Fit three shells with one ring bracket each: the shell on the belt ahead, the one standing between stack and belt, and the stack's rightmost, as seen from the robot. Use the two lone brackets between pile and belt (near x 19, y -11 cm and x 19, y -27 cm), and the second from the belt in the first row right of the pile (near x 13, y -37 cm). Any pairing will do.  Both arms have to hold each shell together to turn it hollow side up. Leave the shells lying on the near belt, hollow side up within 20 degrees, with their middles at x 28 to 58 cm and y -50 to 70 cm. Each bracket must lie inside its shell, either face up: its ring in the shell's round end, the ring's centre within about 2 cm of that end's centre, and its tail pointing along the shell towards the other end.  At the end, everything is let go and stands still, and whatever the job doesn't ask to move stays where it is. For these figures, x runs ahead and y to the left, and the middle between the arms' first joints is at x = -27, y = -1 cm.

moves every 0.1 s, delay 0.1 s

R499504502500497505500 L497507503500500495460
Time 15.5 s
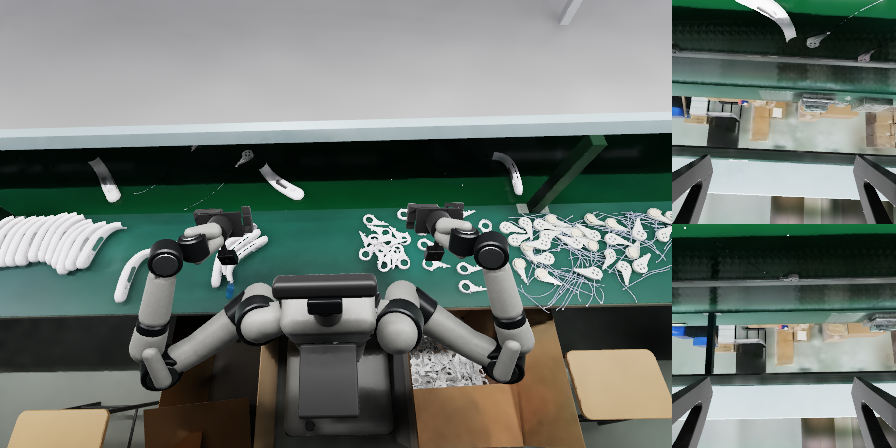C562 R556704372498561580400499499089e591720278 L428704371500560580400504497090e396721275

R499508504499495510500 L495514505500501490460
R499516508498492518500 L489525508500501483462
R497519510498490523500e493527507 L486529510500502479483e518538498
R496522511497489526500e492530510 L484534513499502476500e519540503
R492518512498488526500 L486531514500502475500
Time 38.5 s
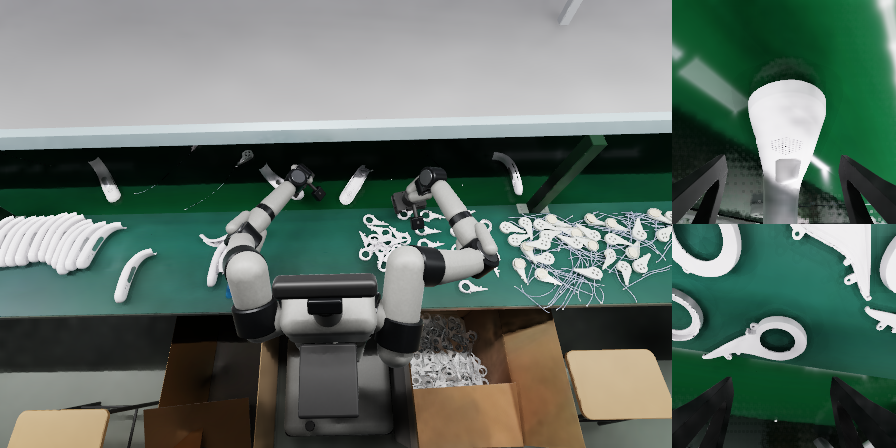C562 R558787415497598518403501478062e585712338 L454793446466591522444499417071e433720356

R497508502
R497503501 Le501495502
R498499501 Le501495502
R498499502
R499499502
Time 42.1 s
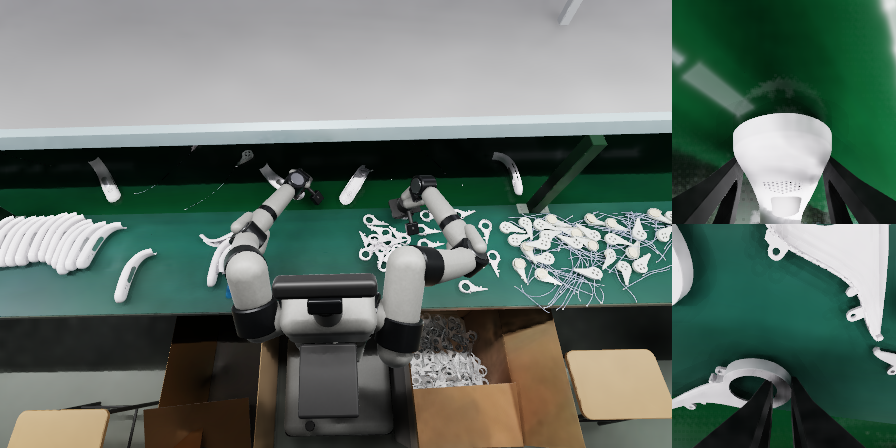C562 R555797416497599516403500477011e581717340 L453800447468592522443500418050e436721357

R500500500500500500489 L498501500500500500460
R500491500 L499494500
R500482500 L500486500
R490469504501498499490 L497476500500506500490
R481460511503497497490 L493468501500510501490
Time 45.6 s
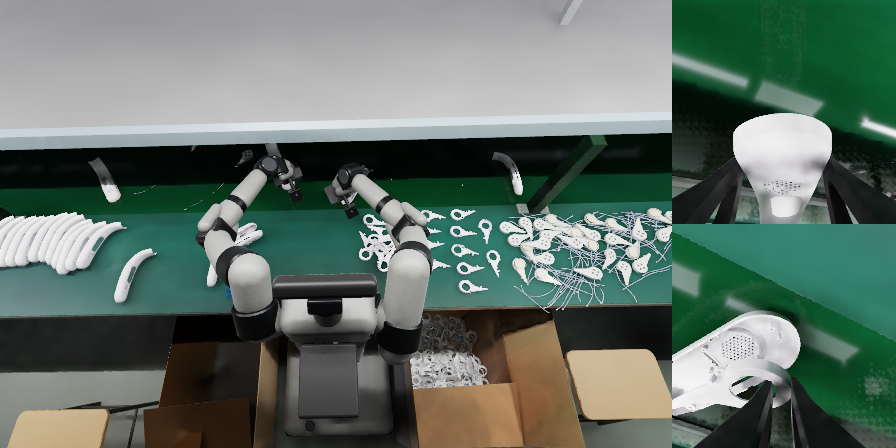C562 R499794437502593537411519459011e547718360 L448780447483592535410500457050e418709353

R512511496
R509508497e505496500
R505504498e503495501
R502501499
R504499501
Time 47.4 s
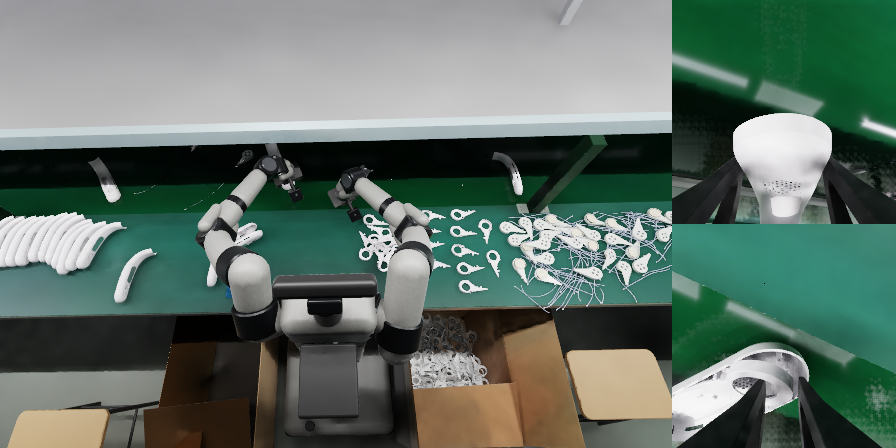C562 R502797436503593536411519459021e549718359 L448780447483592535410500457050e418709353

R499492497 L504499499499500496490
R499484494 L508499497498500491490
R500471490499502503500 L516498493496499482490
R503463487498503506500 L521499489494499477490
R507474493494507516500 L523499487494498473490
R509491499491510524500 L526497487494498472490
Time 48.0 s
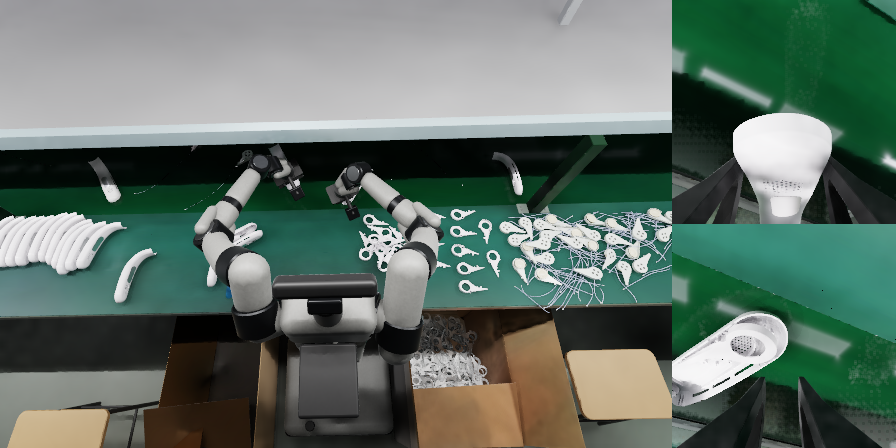C562 R499783432491594533407504463021e556717357 L456778444512595529414525455050e416711351

R511503501488512528500 L524496484494498472490
R507509496487511528500e508520490 L527494484494498472490e493521489
R503503496487511529500e504520491 L526493483495498472490e492524486
R501499494486510529500 L528493481496498472490
R500495492486509529500 L530491478497498473490
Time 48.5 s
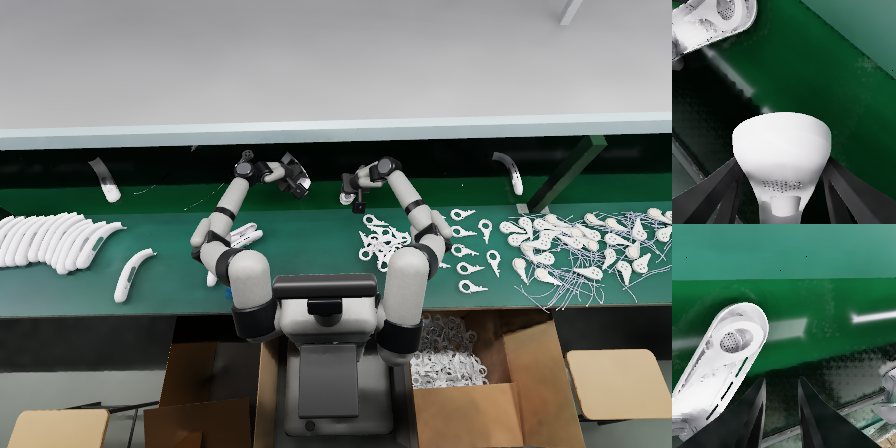C562 R502781433449584520414451486021e562722354 L469774437555580523436558449050e412718346

R501490493487509528500 L528486479498497474490
R500485492487508528500 L527481479500495475490
R502484492486508528500 L526479479501494476490e488524473
R503481490486508528500 L525478475502493478490e487524468
R501479489486508527500 L526476472503492480490
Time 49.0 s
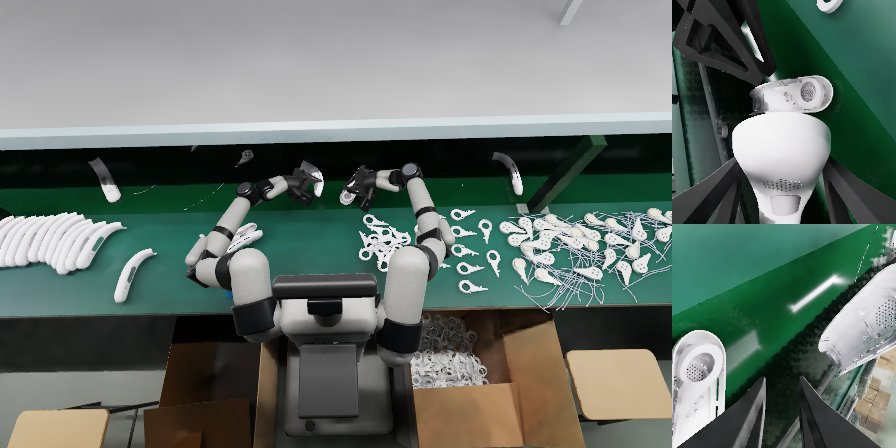C562 R503772431416553515449415514021e564725351 L483763427581550530470580448050e407727335

R503477489486508526500 L524473470505492484490
R505478489486507525500 L521471472507491488490
R505480487486506523500 L514478478506492494490
R504480486486505522500 L509485484504494497490
R504485489489504516500 L502494493502496499490
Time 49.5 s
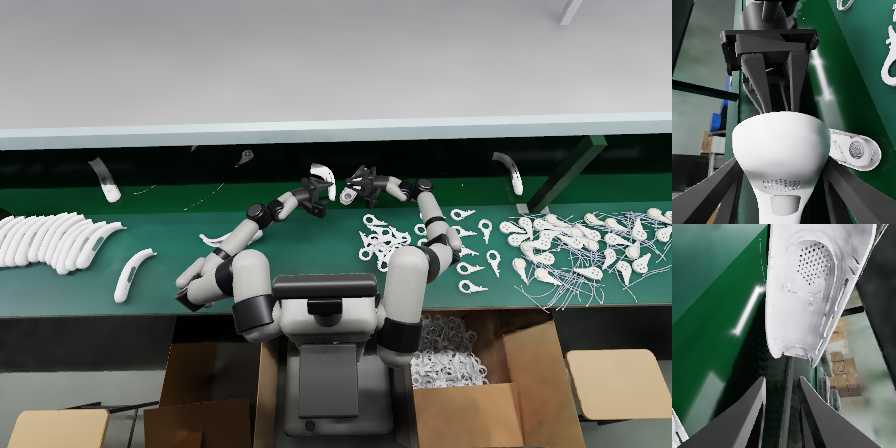C562 R504756426402512518496408539021e568726347 L493750415584531545491589455050e401732323

R503489493493503511500e510505487 L500500497e500505495
R501496495496501505500e505506491 Le502505497
R499503496
R500504498
R500502498
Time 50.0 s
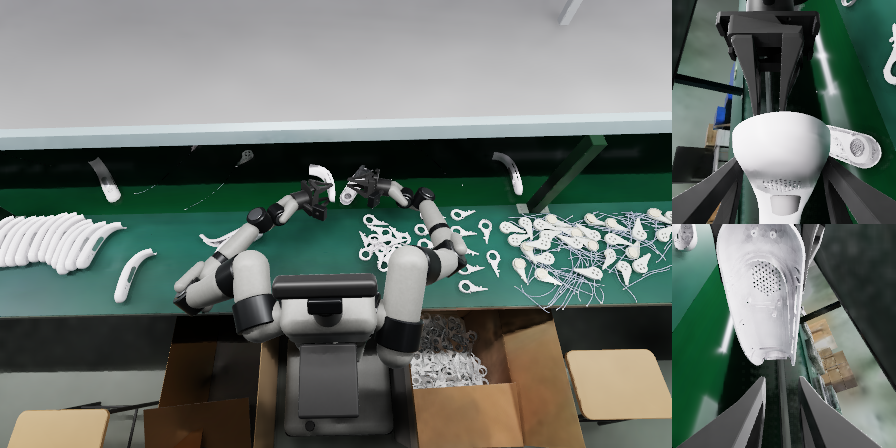C562 R505753425402504521506411545021e571727344 L493750414583531547492589456050e401732321

R500502498
R499503498
R499503499
R499502499
R499501499
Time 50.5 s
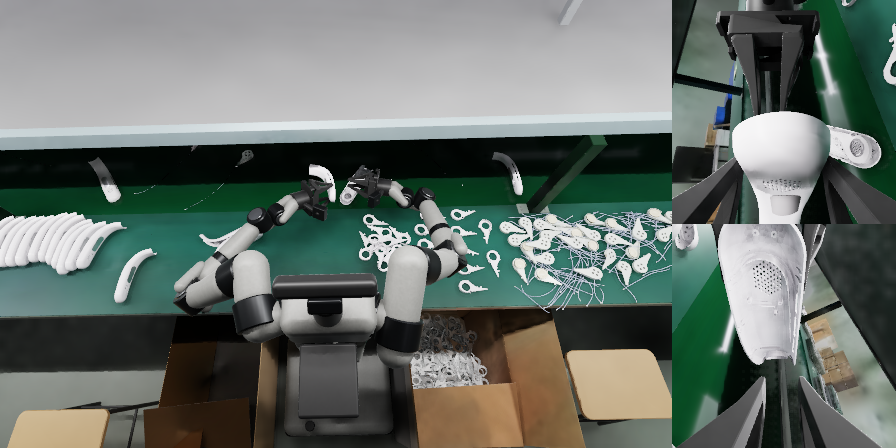C562 R505753425402504520505411545021e571727344 L493750414583531547492589456050e401732321

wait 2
R496503499500501501540
R491505498500501501540
R483507498500501501540
R478506500501501502525
R472502502501500503513
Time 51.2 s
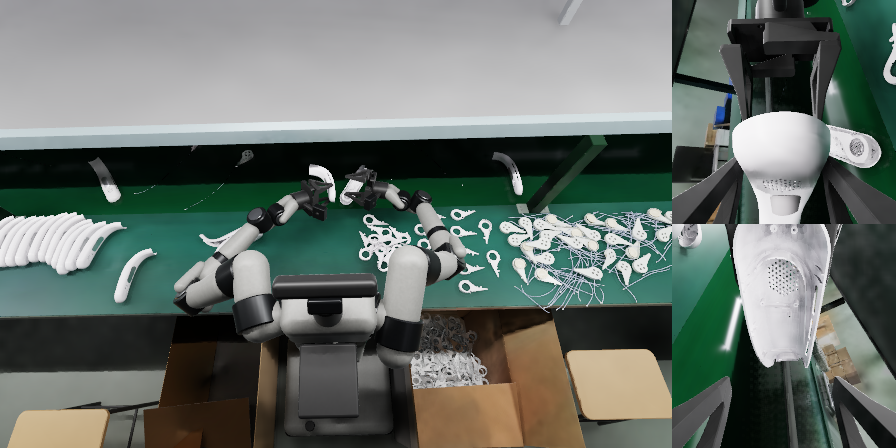C562 R500757424402505521506411545074e570730343 L493750414583531547492589456050e401732321

R472500505
R477497507
R481498505e489509502
R487499504e491507501
R490499503
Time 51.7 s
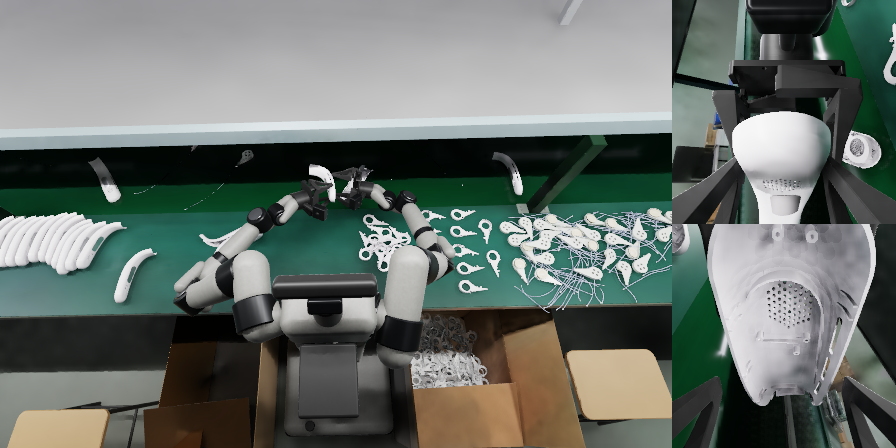C562 R490757426402502522508411545077e565733344 L493750414583531547492589456050e401732321

R494501501
R497500501
hold
hold
hold
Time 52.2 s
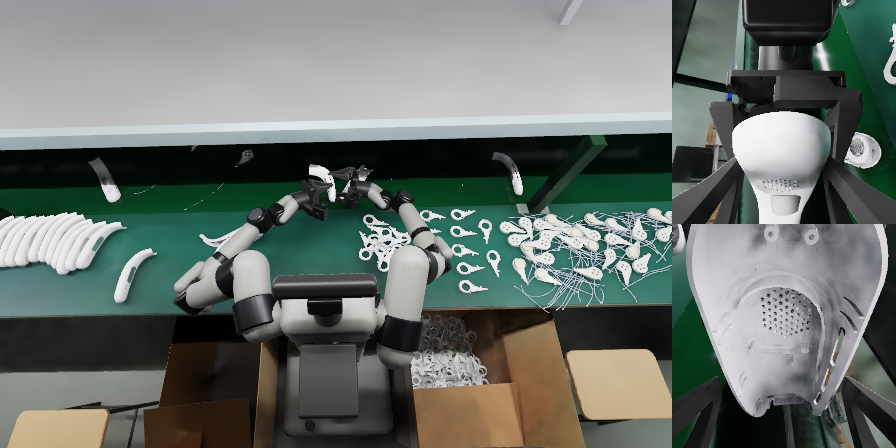C562 R488757426402502522508411545077e563734344 L493750414583531547492589456050e401732321

hold
hold
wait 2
R500499500500501500460
R500499500500500500460
R500499500500500500460
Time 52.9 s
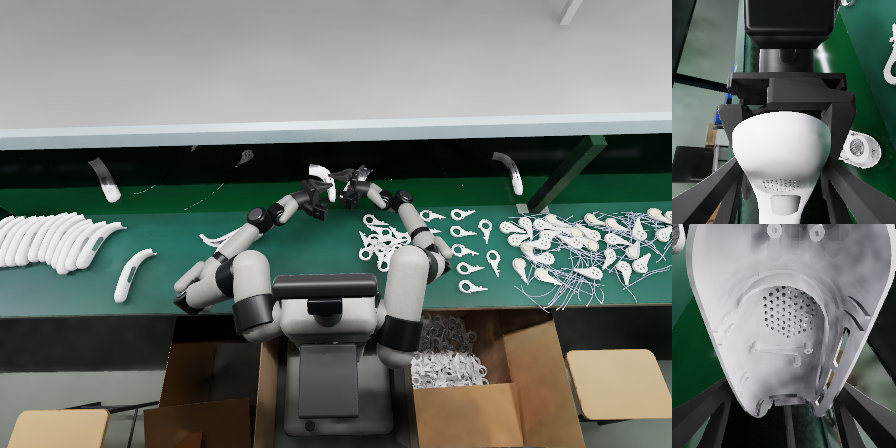C562 R488756426402502522508411545050e563734344 L493750414583531547492589455050e401732321

R501501500500500500460
R501501500500500500460
R501501500500500500460
R503498498500501496490 L501496498500501496490
R505495496500502492490 L501493496499502492490
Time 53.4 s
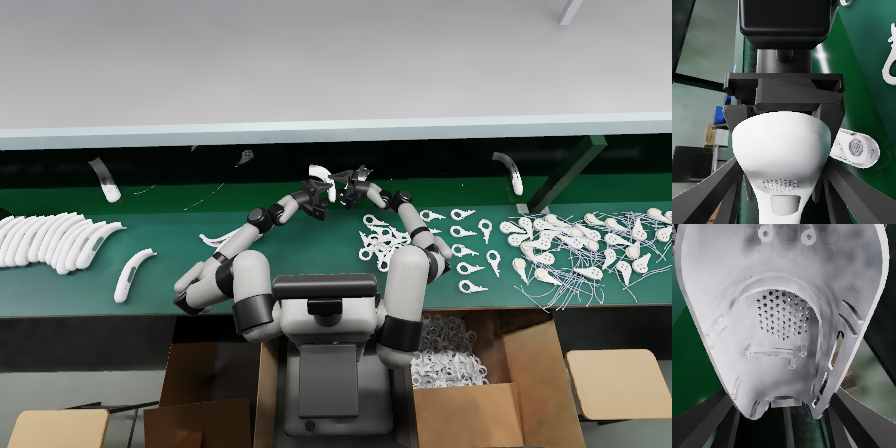C562 R488756426403503522508411545050e566732343 L493750414583530547492589456050e401733320

R511491491499503485490 L503486492499503485490
R514490488498504479490 L504482489498504480490
R517486486498504476490 L505479488498504476490
R518484486498504475490 L505480488498505475490
R518484486498504475490e531459484 L505479487499505475490
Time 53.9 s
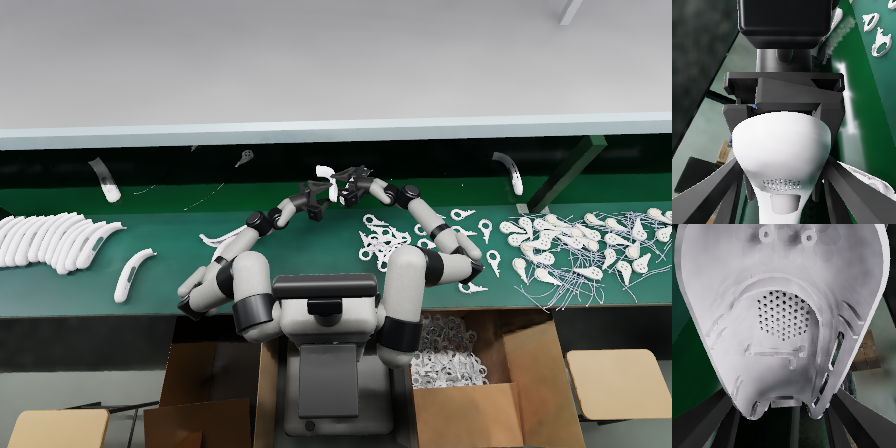C562 R493749421411535529481414547050e582719337 L495742409592502540518587453050e404738318

R518484486498504475490e524461485 L505479487499505475490e519524492
R518484485498505475490 L505481487498505476490e521524492
R518484485498505475490 L505481487498505475490
R518483486498505476490 L505482488498504475490
R518482485498504475490 L505482489498504475490
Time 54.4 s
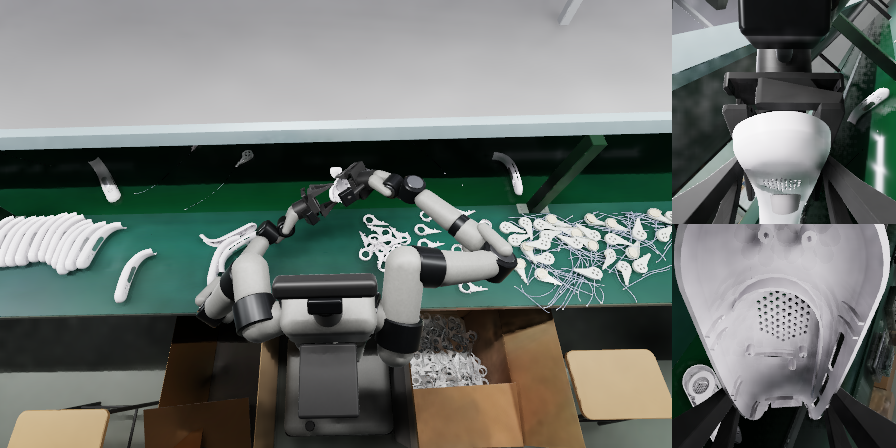C562 R500739415435568534452428550050e591700332 L498732403588465533548572450050e413748316

R518482485498505475490 L504482489498504475490
R517481485498505476490 L504482489498505475490
R517481486498505476490 L504483489498504475490
R516480486498505475490 L504483490498504475490e533517496
R516480485498505475490 L503483490498504475490
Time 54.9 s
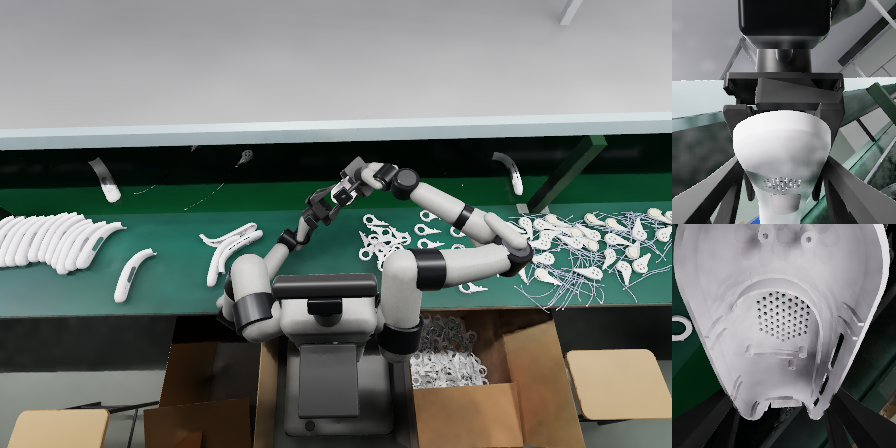C562 R507729408471589537432454557050e591685331 L502724396569433527568546443050e426755316

R515479485498505476490 L503484490498504475490
R514479486498505476490 L503485491498504475490
R513479487499504477490e486469505 L502485491498504476490
R510484489499503482490e487469501 L501488494498502481490
R508486492499502487490 L500491497498501486490
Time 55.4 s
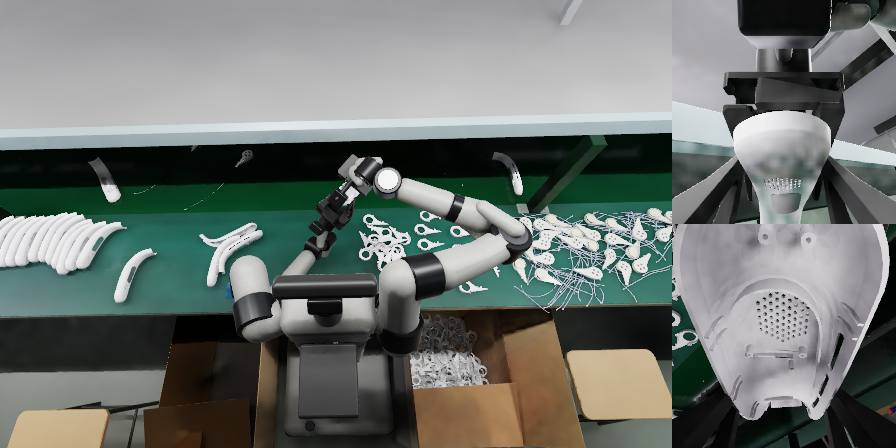C562 R514720402509593536424483563050e587675334 L505717391542413525575518436050e440760315

R504492496500501493490 L497496500499500492490
R503500498499501497490 L496500501499500496490
R502503498 L495501502499500497490
R502502498 L495501502
R502502498 L496501502
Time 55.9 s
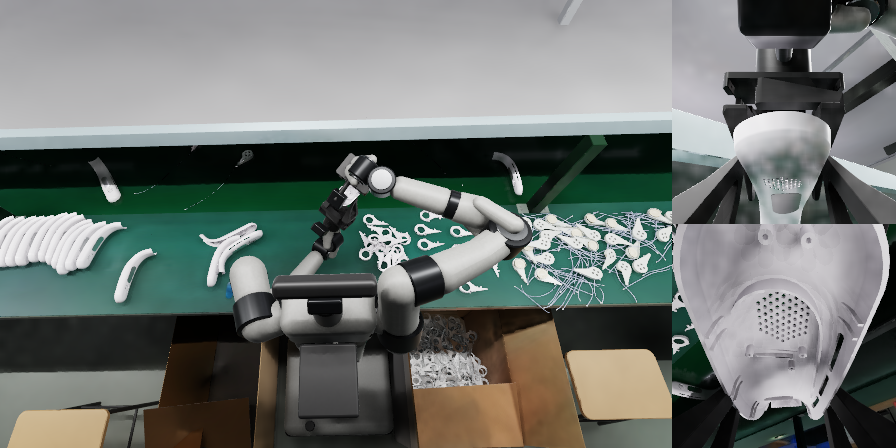C562 R514718401514592536424487564050e585671334 L506715390537410524575514436050e444761316

R502502498 L495501502
R502501498 L496501502
R502501499 L496500502
R502501499 L496500503
R502501499 L496500503
L496500503
L496500503
L495500503
L495500503
L496500503
L496500503
L496500503499499499523
L496500503499499499523
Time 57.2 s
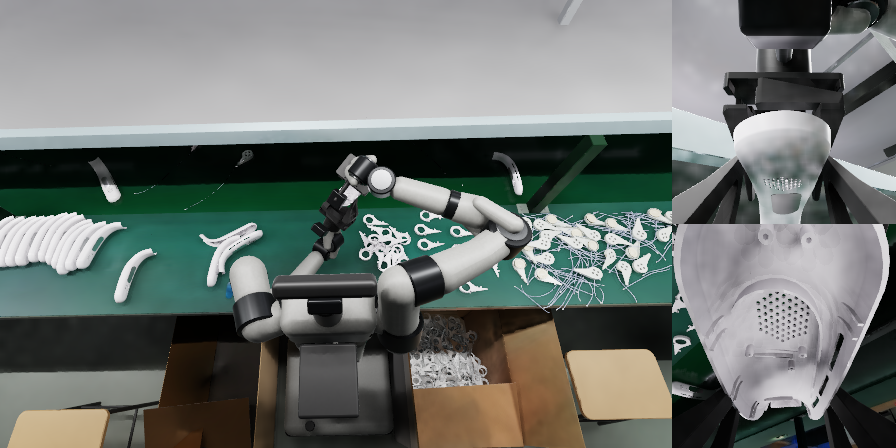C562 R514718401514592535424487564050e585671334 L506716390537410524575514436051e444760316

L496500503499499499521
hold
L502501498
L502500498
L502500499
L497511496
L493522493
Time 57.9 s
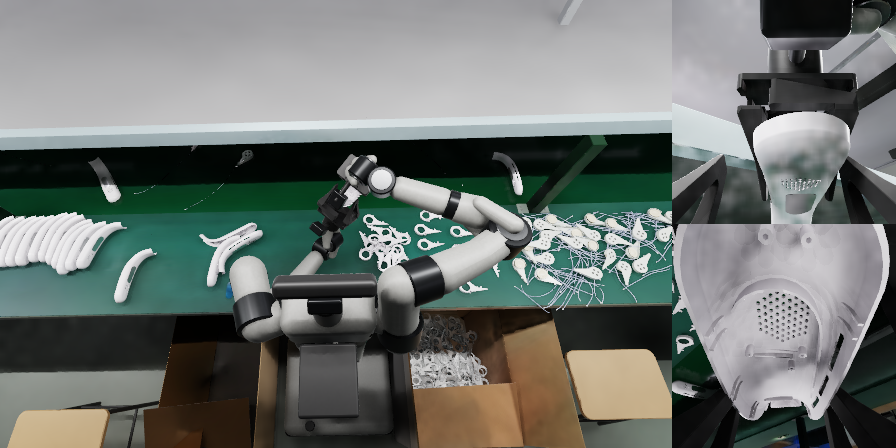C562 R515718401515593535424488564050e585670334 L504716390534409525576512437072e441760315

L487530500492502506500
Re495483494 L483533508484504512500
R506506506501500499490e494483493 L482530513479506516500
R511509512502500498490 L484527515476507517500
R523524522502501496490 L484522516476508518500
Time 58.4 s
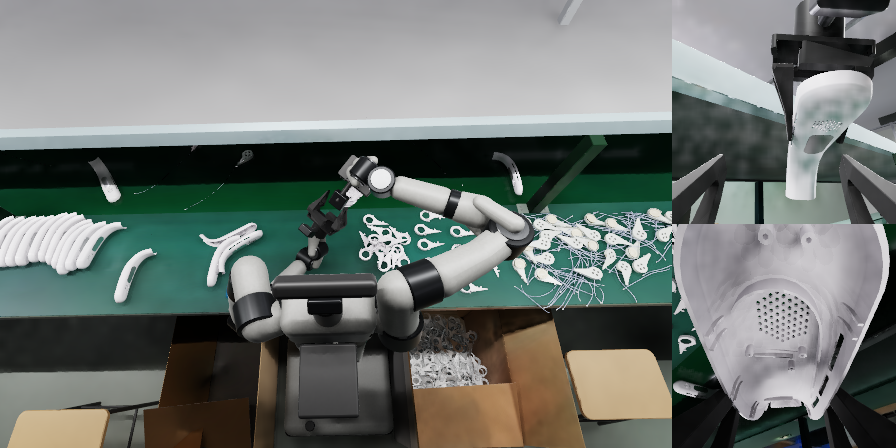C562 R517720403517592536425488565050e584668333 L496730395551427545571506430072e425754311

R532538526501502495490 L484522517477508518500e445465497
R537548529500503495490e499512506 L483522517477507519500e451460500
R536548529500502494490e498514509 L483521516477507519500
R535545531501502494490 L481520516477507519500
R532544531502501495490 L480520516477507519500
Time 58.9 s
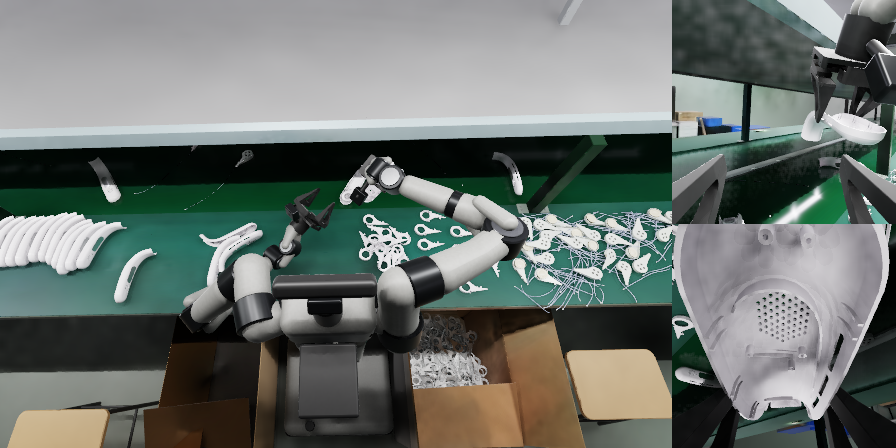C562 R536739419529588538428494569050e584674336 L487740405572469562563492423072e401735312

R534548529501501495490 L480520514478508520500
R534551528500501494490 L479520513478508520500
R532550528500501494490 L478519512478507520500
R530550529501501495490e492537516 L477518511479507520500
R529549529501500496490e490540516 L476516509480507519500
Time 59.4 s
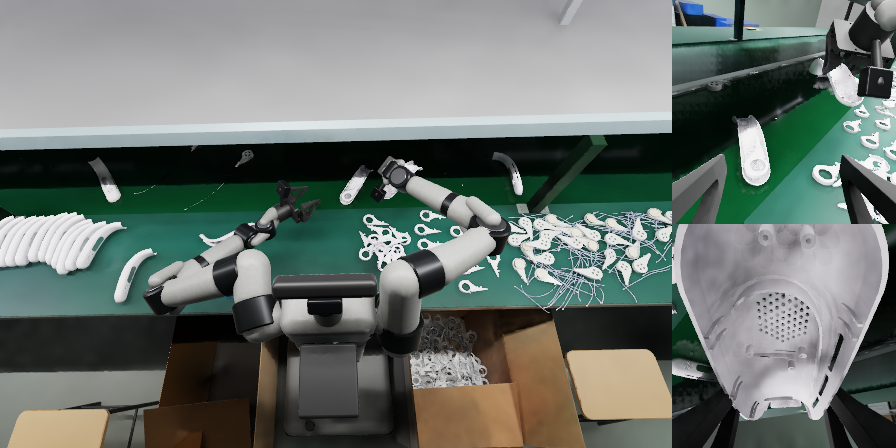C562 R556762435541583539431501572050e580687343 L476751412582519555558480421072e390712317

R530550529501501496490 L473517510481506519500
R528554525500501496490 L477512507486504515500e500487508
R523554526500500497490 L484506506491503511500e501494506
R511546518 L494504501495502505500
R501539510e482529509 L501504498497502501500
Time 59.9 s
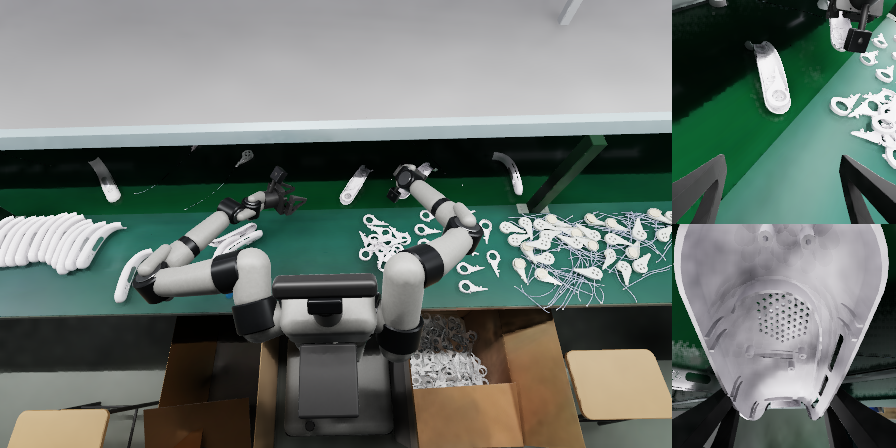C562 R574785448549578538434505575050e573704350 L465756415576549543559477423072e389703321

R494527507e487522505 L502502497
R494520505 L502502497
R495511502 L501502498
R496502503 L501502497
R495499504 L501502498
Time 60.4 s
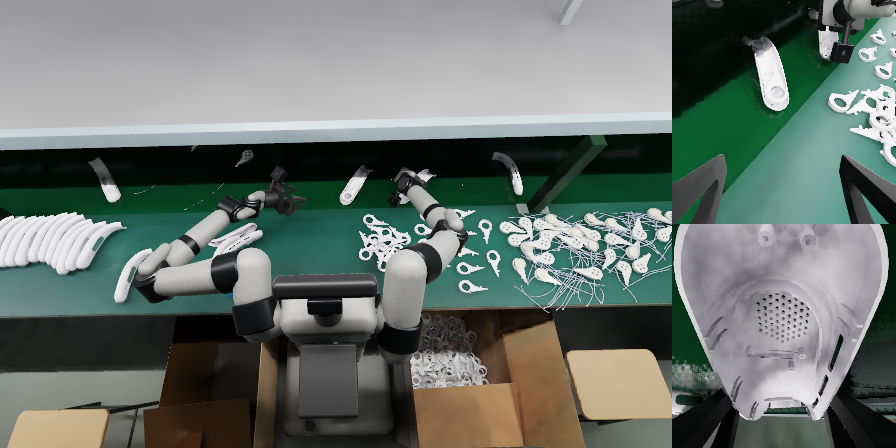C562 R574794449548579538433505574050e568711352 L466757415576549542558476422072e390703321

R495498504
R495498503
R495498503
R496500501
R497500501
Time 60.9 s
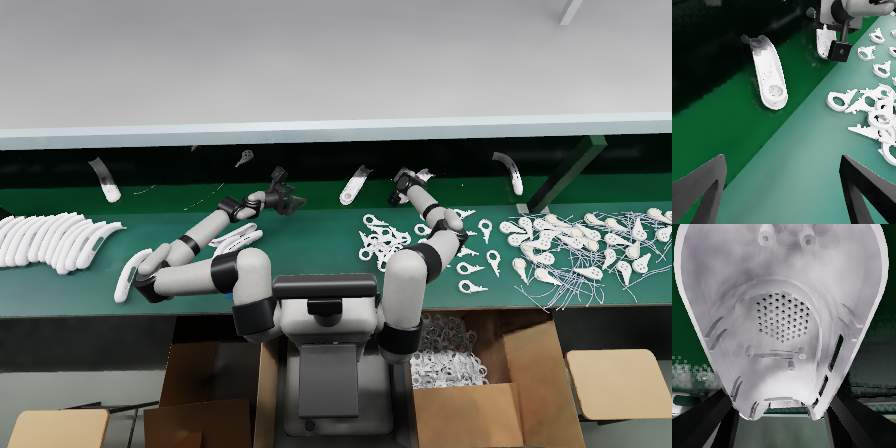C562 R573794449547579538433505574050e568711352 L466757415577549541558475422072e390703321

hold
hold
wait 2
R500500500500500500514 L500500500500500500466
R500500500500500500513 L500500500501500500466
R500500500500500500512 L500500500500500500479
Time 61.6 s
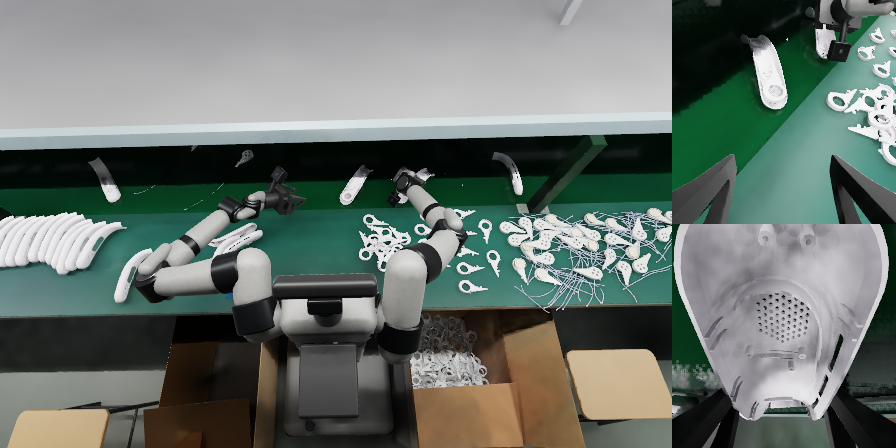C562 R573794450547579539432504573059e568711352 L466757415577549541558475422039e390703321

hold
hold
hold
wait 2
R494491495 L496501502498501504500
R488481491 L492503503496502508500
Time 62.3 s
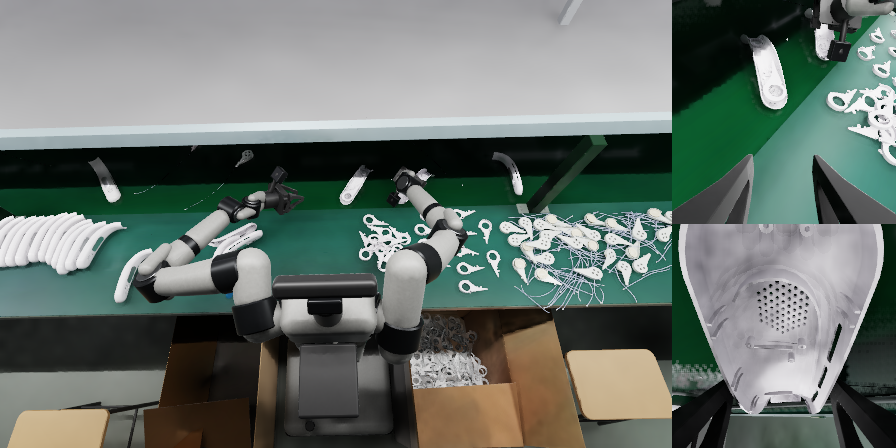C562 R571794449546580539431504573061e571709351 L465758414576551540558475423037e390702323

R489472475498497502500 L481507506492504515500
R496467463495495504500 L472511505487505519500
R510476449491493505500 L464513504487505521500
R516484446489491507500 L463511502488506522500
R516492443487488509500e532474462 L460512497490507522500
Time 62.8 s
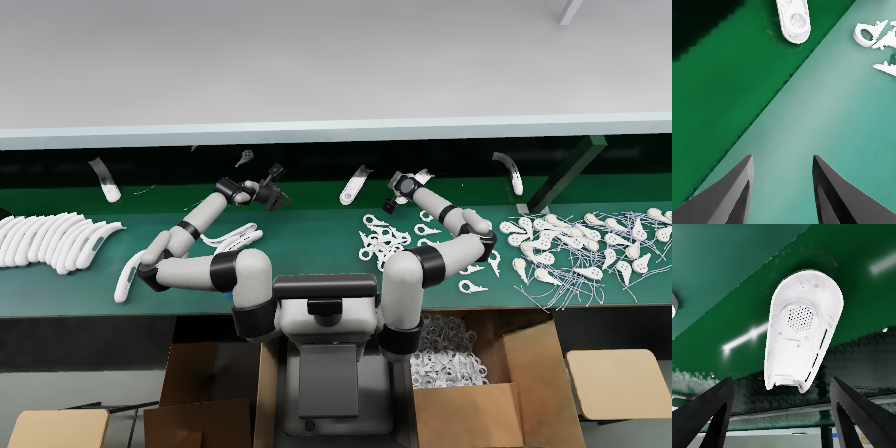C562 R565783430532588534422504562061e583698341 L450766414557580519559477423037e392698328

R514494444487488509500e527478463 L458510495493507522500
R512498445488488510500 L455509490496507522500
R513504443487488510500 L453508486498508522500e496489493
R512511458490491507500 L451511483500508521500e493491487
R509516473494494505500 L448515481500507520500
